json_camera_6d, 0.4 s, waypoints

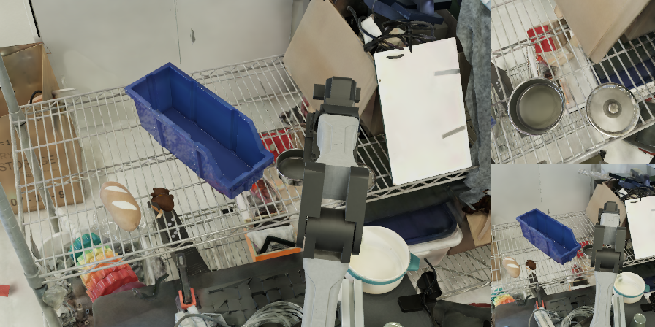R 171 6 1349, 5 14 99, 99 9 -6, 55. Camera 1116, 0 -67 -74
{"arm": {"position": [0.171, 0.006, 1.349], "rotation": [0.095, -0.987, 0.132, 0.994, 0.087, -0.065], "gripper": 0.055}}

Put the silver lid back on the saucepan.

{"arm": {"position": [0.237, 0.013, 1.373], "rotation": [0.208, -0.972, 0.112, 0.967, 0.187, -0.171], "gripper": 0.054}}
